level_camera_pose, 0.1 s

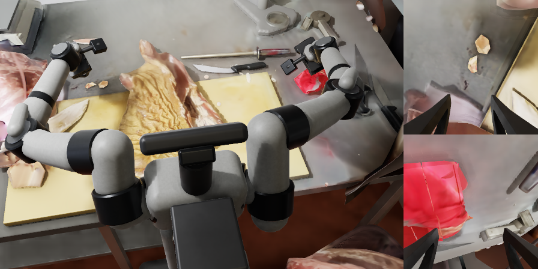R 387 950 1010, 17 86 49, -48 -36 80, 71. L -398 909 926, 1 91 42, 49 36 -79, 44. Camera 1040, 0 81 59, 100 0 0
R597738502517586549452464580071 L401727482501591542549536421044

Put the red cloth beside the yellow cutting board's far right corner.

R598727500518584550453463580072 L400727482501591542549536421044
